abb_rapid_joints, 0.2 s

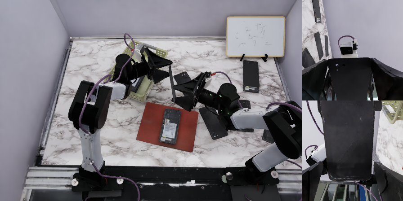R joints 28 90 28 63 -32 90, 285 -18 202, 50 87 1, 0 1 -100, 92. L joints -19 116 62 55 50 -90, 408 9 201, 35 -94 1, -1 0 100, 75. Camera -155 76 940, 49 0 -87, -3 -100 -2
T_ROB_R: MoveAbsJ [28.0,90.1,28.0,62.9,-32.3,90.0], vmax, fine, tool0;
T_ROB_R: g_MoveTo 92.1;
T_ROB_L: MoveAbsJ [-19.0,115.6,61.8,54.8,50.5,-89.9], vmax, fine, tool0;
T_ROB_L: g_MoveTo 75.2;

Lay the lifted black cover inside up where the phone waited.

T_ROB_R: MoveAbsJ [27.8,90.3,27.8,63.1,-32.9,89.9], vmax, fine, tool0;
T_ROB_R: g_MoveTo 91.9;
T_ROB_L: MoveAbsJ [-19.1,115.7,61.6,54.9,50.2,-89.8], vmax, fine, tool0;
T_ROB_L: g_MoveTo 61.2;
